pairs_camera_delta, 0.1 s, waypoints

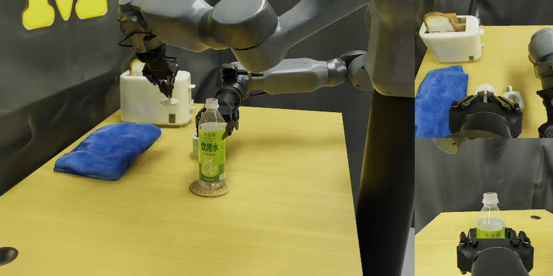R 9 -6 1073, -25 54 -81, -97 -9 24, 61. L -104 -117 1256, 15 55 82, 96 10 -24, 9. Camera 513, 0 -93 -36

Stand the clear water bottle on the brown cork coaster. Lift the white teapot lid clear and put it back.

R: position x=+0 y=+4 z=+1 rotation rx=-0.1 ry=-0.2 rz=-0.2 grip=-13 | L: position x=+1 y=+0 z=+0 rotation rx=+0.0 ry=+0.1 rz=+0.1 grip=-9
